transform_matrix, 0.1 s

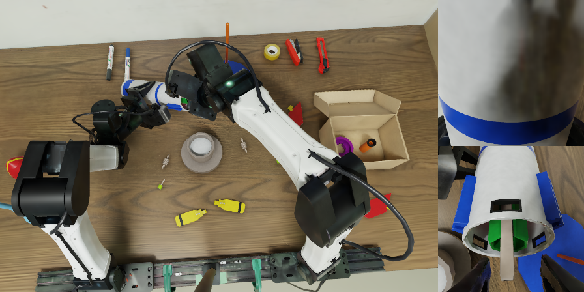R 426 13 186, 42 37 -83, 89 -33 31, 36. L 490 130 104, 77 -60 -22, -46 -29 -84, 69. Camera 54 -25 835, 34 -2 -94, -7 -100 0
right matrix: 0.158 0.892 0.424 0.426 0.871 -0.328 0.366 0.013 0.465 0.312 -0.828 0.186; gripper: 0.036
left matrix: -0.443 -0.459 0.770 0.490 -0.747 -0.286 -0.600 0.130 0.495 -0.841 -0.216 0.104; gripper: 0.069

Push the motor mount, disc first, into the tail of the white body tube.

right matrix: 0.159 0.899 0.408 0.415 0.873 -0.321 0.368 -0.002 0.462 0.297 -0.835 0.193; gripper: 0.035
left gripper: 0.028
